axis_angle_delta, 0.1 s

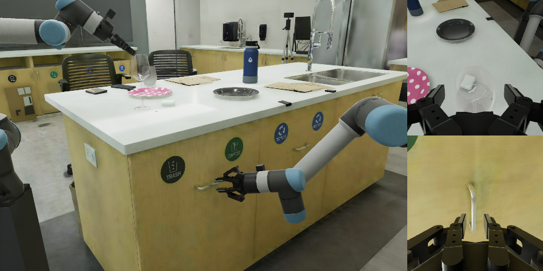R 46 56 -235, 42 86 -28, -24 -20 -95, 27. L 280 392 232, 23 -74 -64, -96 -29 0, 85. Camera -981 119 325, 94 0 -33, -1 -100 -1

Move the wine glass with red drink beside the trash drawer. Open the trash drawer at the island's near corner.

right position: 1.6 2.9 -0.8; rotation: 0.97 0.03 0.23 0.5; gripper: 2.5
left position: 0.8 -2.4 -2.5; rotation: 0.99 0.05 -0.14 0.5
